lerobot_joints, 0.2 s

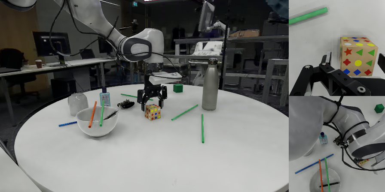R joints 21 49 -35 -95 37 131 -100, 665 -108 36, 0 0 -100, -94 35 0, 84. Camera 54 -564 326, 74 61 -28, 63 -78 -2
{"j1.pos": 21.0, "j2.pos": 49.3, "j3.pos": -35.5, "j4.pos": -94.9, "j5.pos": 36.8, "j6.pos": 130.8, "j7.pos": -99.6, "grip.pos": 96}

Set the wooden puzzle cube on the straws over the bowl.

{"j1.pos": 21.3, "j2.pos": 49.0, "j3.pos": -35.6, "j4.pos": -95.5, "j5.pos": 36.7, "j6.pos": 131.0, "j7.pos": -99.5, "grip.pos": 95}
